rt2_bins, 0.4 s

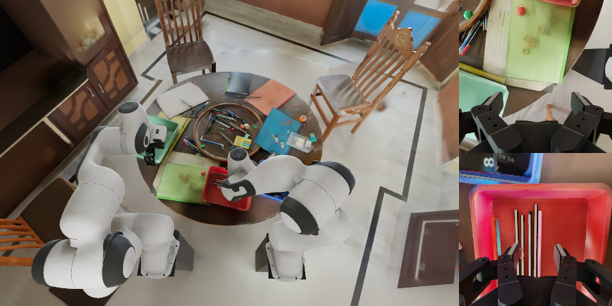R 285 -62 96, 1 0 -100, -98 19 -1, 45. L 330 308 309, -1 -2 -100, -100 -2 1, 85. Camera -191 -30 1257, 50 1 -87, 2 -100 1

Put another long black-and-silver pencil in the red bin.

0 153 140 132 134 131 121 120 128 128 128 128 128 128 0
